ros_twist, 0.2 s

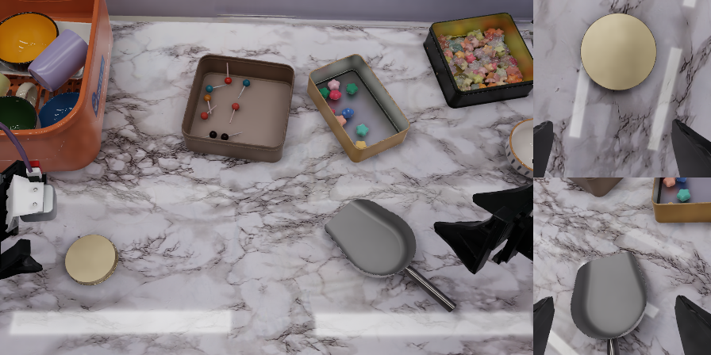R 277 -262 195, 70 67 -26, 61 -75 -26, 84. L 236 337 123, 14 -62 -77, -97 -24 1, 83. Camera -5 -1 849, 44 1 -90, 4 -100 1

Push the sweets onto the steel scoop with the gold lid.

right_twist: {linear: {x: 0.013, y: 0.002, z: 0.029}, angular: {x: 0.02, y: -0.09, z: -0.05}}
right_gripper: {position: 0.085}
left_twist: {linear: {x: 0.000, y: 0.000, z: 0.000}, angular: {x: 0.00, y: 0.00, z: 0.00}}
left_gripper: {position: 0.085}
